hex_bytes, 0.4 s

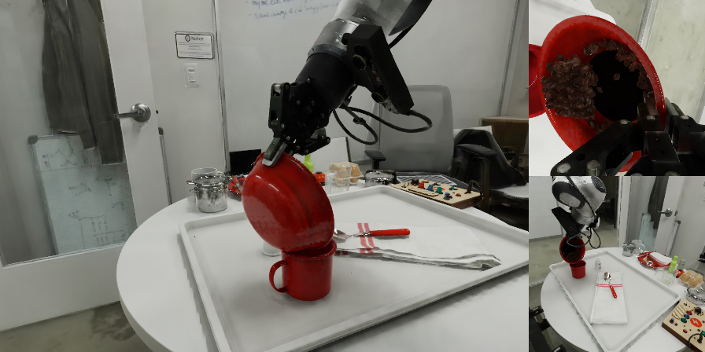R 11 82 391, -54 74 -41, -57 -68 -46, 7. Camera 311, -1 26 97, 100 3 0

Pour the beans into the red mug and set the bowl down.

8007B37806FC802809FFB
